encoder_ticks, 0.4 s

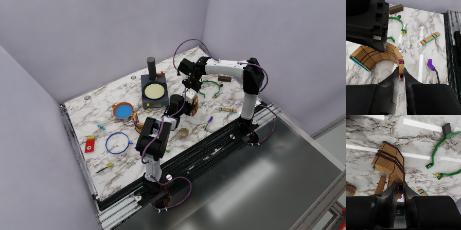R joints 26 102 84 -58 8 11, 324 -158 110, 26 -1 -96, 24 -97 8, 12. L joints -50 102 49 37 26 3, 253 -107 114, 21 -95 -25, -97 -23 7, 10. Camera -183 311 940, 45 -29 -85, -54 -84 0
2348,3209,3008,1383,2142,2172,12,1474,3211,2605,2470,2347,2086,10

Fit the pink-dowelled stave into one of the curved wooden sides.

2348,3209,3008,1384,2142,2172,0,1469,3233,2634,2464,2342,2086,0
